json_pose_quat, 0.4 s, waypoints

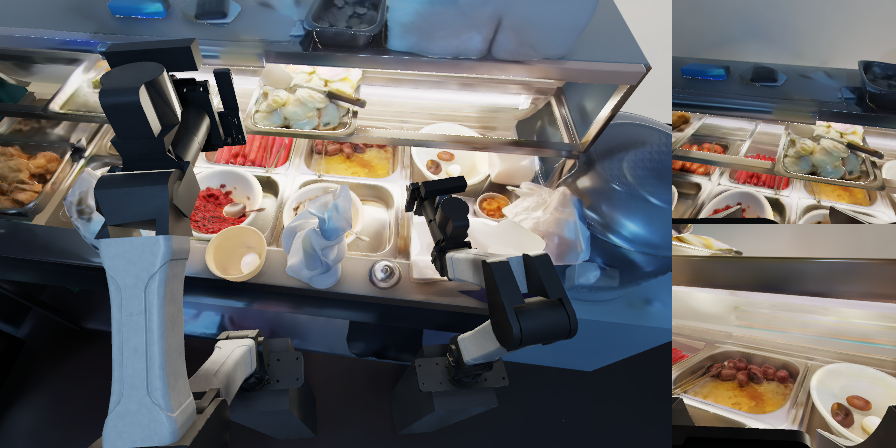R 417 -175 114, 99 12 -2, 12 -99 2, 56. L 286 225 472, 98 0 -21, 0 -100 2, 74. Camera -164 47 842, 55 -1 -83, -4 -100 -2
{"right": {"position": [0.417, -0.175, 0.114], "rotation": [0.035, -0.712, -0.048, -0.700], "gripper": 0.056}, "left": {"position": [0.286, 0.225, 0.472], "rotation": [0.009, 0.777, 0.008, 0.629], "gripper": 0.074}}

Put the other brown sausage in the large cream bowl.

{"right": {"position": [0.415, -0.173, 0.111], "rotation": [0.039, -0.716, -0.043, -0.696]}, "left": {"position": [0.285, 0.224, 0.473], "rotation": [0.010, 0.777, 0.007, 0.629]}}
